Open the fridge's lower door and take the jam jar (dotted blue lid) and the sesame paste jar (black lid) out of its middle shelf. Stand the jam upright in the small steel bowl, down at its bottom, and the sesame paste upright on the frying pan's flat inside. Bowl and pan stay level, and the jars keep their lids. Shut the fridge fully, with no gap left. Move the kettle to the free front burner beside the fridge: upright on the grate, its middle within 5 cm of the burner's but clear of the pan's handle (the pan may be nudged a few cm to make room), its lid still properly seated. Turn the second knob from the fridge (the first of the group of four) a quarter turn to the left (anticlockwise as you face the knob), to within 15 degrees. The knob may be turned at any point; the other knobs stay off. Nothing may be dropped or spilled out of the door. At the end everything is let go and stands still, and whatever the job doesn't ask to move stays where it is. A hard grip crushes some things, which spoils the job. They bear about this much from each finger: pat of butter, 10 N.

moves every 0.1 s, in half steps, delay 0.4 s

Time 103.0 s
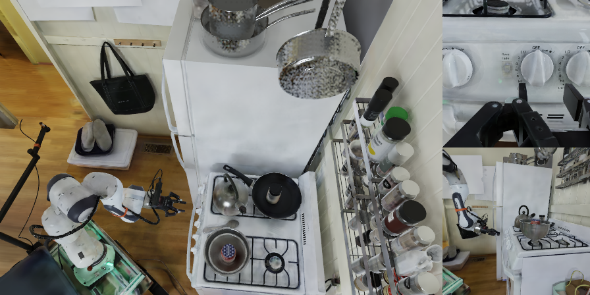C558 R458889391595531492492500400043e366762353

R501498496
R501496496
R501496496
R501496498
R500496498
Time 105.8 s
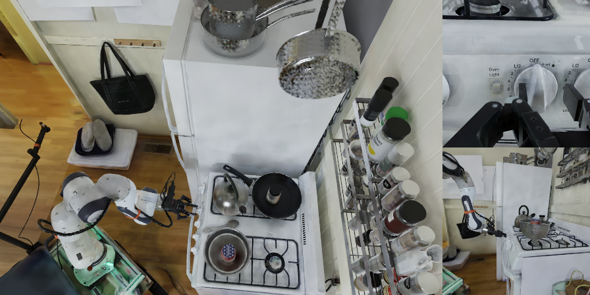C558 R474893387594532489489498401041e375766355

R510516500501500498491
R510516500501500498491
R510516500501498498491
R510516500
R510516500
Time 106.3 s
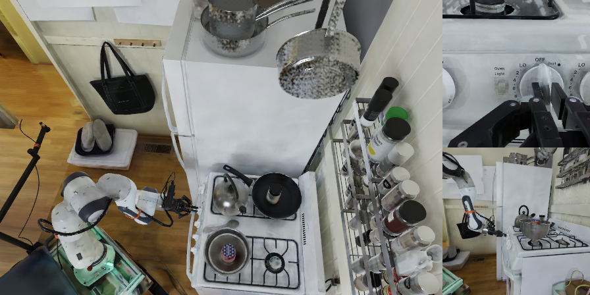C558 R474893389594532491491499400016e376766356

R510516500
R510518500
R510516500
R510516500
R510516500
R510516500
R510516500
R510516500
R510516500
R510516500
R510518500
R510516500494496500490
R510516500485494500490
R512516499463486501490
R512516499443480504490
R512516497421474505490
R512516497407468507490
R511516495399466509490
R511516495395466508490
R511514495393466508490
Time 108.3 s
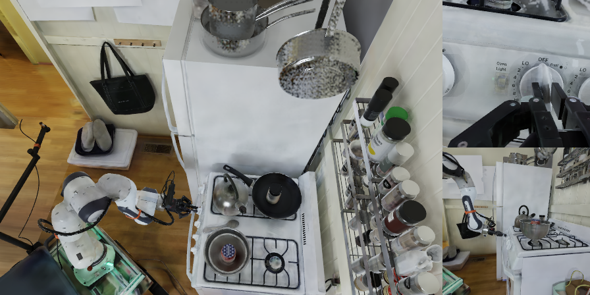C558 R474893389594532492497483401016e376766356

R513514493391466509490
R513512493391466511490
R513512493391466511490e498508523
R513512493399468509490e498508523
R513510493407470509490
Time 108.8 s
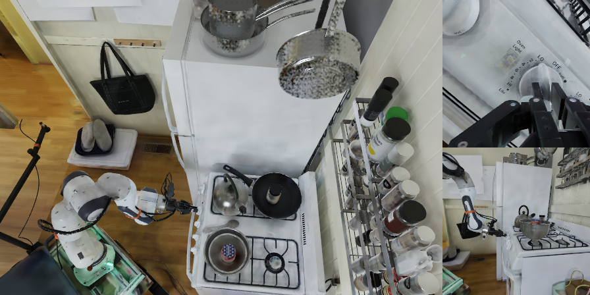C558 R474893389595531492518430430016e375766357

R513510493427478506490
R513510493446484505490
R513510493466490502490
R513510493478496501490
R513508493486498501490
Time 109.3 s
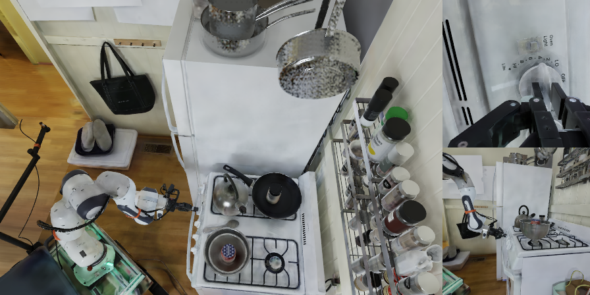C558 R474894389595532493531406487016e374766359

R513508493490500500490
R513508493492500500490
R513508493492500500490
R513508493
R513508493
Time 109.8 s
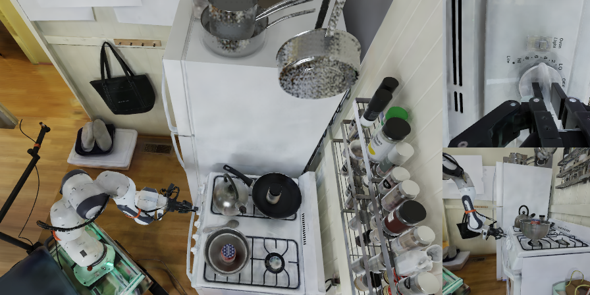C558 R474894389594532493532405504016e373766359

R513508493
R513508493
R513508493
R513508493
R513508493
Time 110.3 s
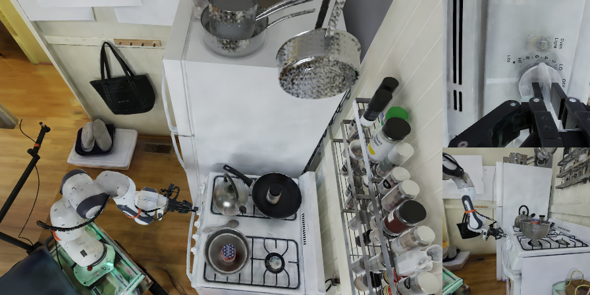C558 R474894389595532493532406506016e373766359

R513508493
R513508493
R513504493
R513498493
R513498493496502501529
R513498493496502501529
R513498493498502500528
R506500499498500500518
R501500504498498500508
R498502507
R498500507
R497500505
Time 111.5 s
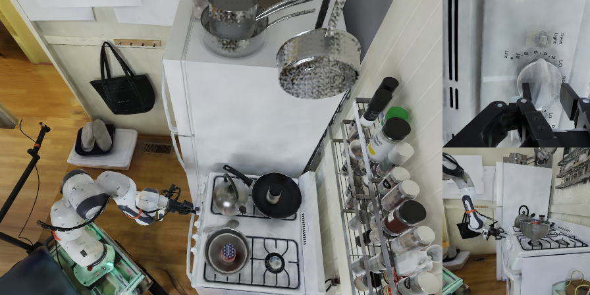C558 R476893387594532491532406506040e374767359

R497500505
R497500505
R497498505
R497498503
R486496503
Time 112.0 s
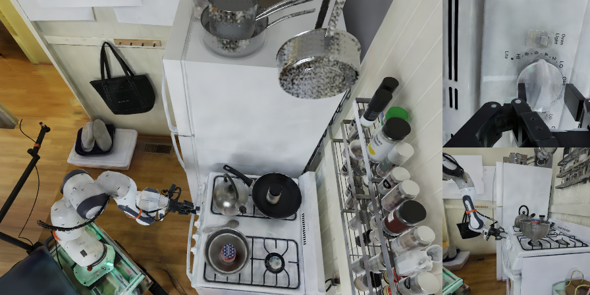C558 R476894388594532491533406507045e374767359

R474492502
R443480504
R412468501
R388452499
R377440496501504496500
R396440487500506494500
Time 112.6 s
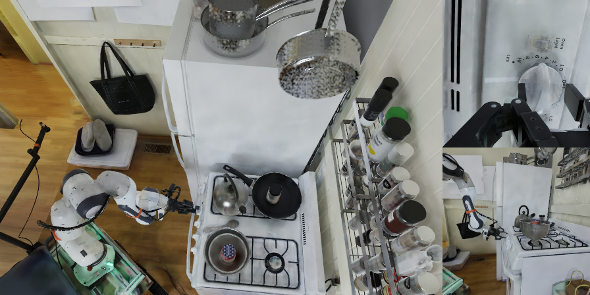C558 R475894389594533493533406508045e373766359

R419446481499506494500
R451456475499506494500
R473466474499506494500
R487474474499506494500
R492478475499506494500
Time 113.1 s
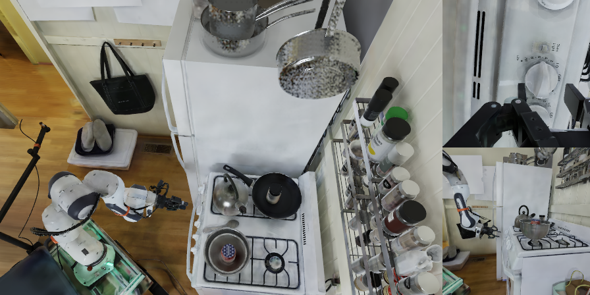C558 R458891393594534494535407508045e365762355

R492480477499506494500
R493480479499506494500
R492482484499506496500
R494486491
R497492497
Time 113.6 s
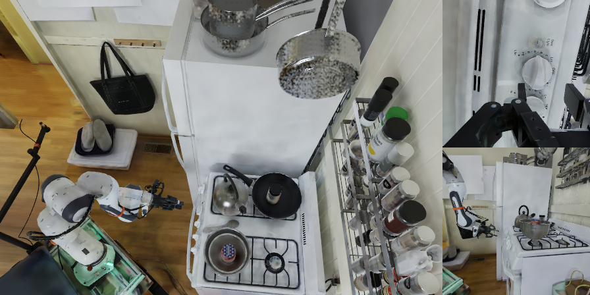C558 R454888392594534494534406508045e361760352

R498496500
hold
hold
R500504502
R502504501
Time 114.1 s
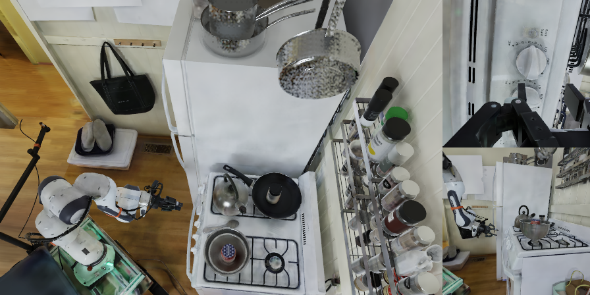C558 R453886390594532491532406508045e360759350

R502504501
R502504501
R502504501
R502504501
R502504501
R502504501
R502504501
R502504501
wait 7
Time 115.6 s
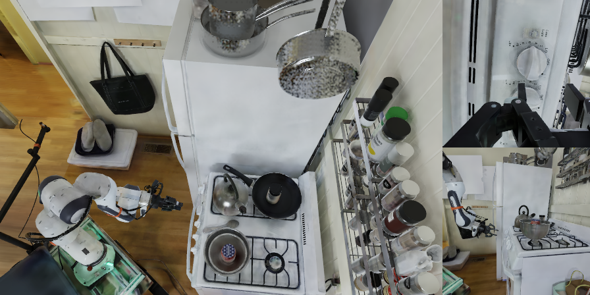C558 R453886390594532491533406508045e360760350

done
